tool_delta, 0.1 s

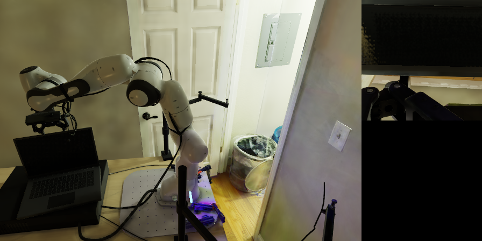R -607 649 934, -1 99 11, -95 2 -31, 83. Camera 954, 0 52 86, 100 0 0

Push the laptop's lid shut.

R574498496496494501501
